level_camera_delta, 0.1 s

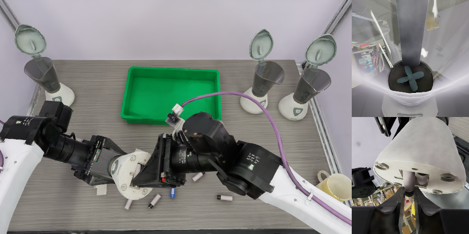R -73 538 155, -88 47 8, 48 88 3, 14. L -137 606 205, 72 69 -4, 31 -27 91, 61. Camera 850, 0 86 50, 100 -1 0

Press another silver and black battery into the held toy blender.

R498490531507509500486 L500500499500501500459
